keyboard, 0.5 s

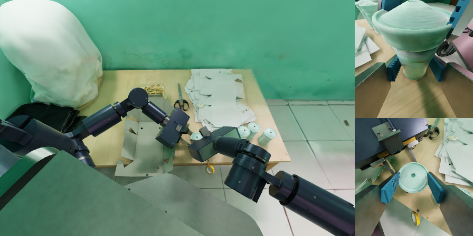R 84 604 323, -33 78 54, 86 0 52, 46. L 80 659 327, 77 51 -37, -43 0 -90, 42. Base. Head 28 55. Camera 700, 0 82 57, 100 0 0

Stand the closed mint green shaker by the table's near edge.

R> a1 f2 s3 x43 L> x42
